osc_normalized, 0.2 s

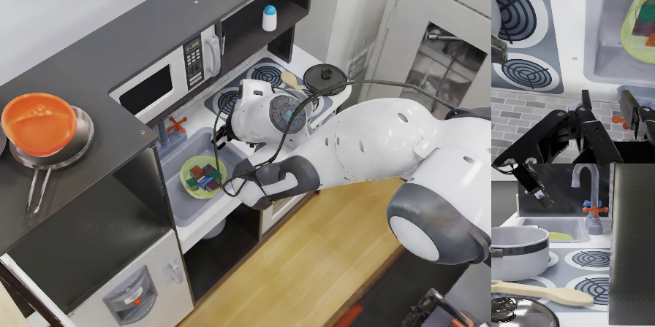R 789 -46 86, 61 -10 -78, 1 99 -12, 35. Camera 226 446 1031, 40 -40 -82, -71 -71 0

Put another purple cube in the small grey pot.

[0.006, 0.120, -0.095, -0.032, 0.009, 0.031, 0.03]
